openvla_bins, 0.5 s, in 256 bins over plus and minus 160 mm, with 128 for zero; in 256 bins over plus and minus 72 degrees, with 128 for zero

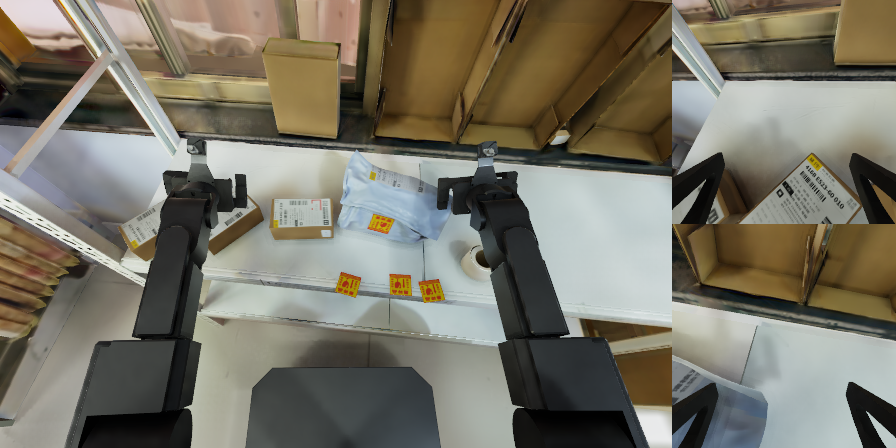R 278 -93 638, 6 -48 87, 99 -8 -11, 99. L -255 -96 629, -11 -49 86, 99 3 14, 99. Base. Camera 651, 0 -50 -87

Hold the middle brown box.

128 128 128 128 128 128 253 128 128 128 128 128 128 254 147 125 128
